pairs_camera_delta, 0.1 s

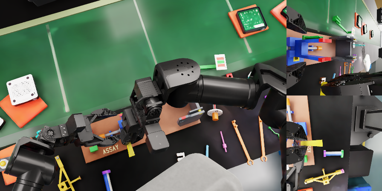R -45 147 957, -22 58 78, -91 16 -38, 11. L -83 100 1043, 82 -11 56, 32 90 -29, 68. Camera 1142, 0 -29 -96

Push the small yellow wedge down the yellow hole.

R: position x=-39 y=-40 z=-68 rotation rx=+1.2 ry=-9.5 rz=-2.4 grip=-11 | L: position x=+0 y=+0 z=+0 rotation rx=-0.1 ry=+0.0 rz=+0.0 grip=+1
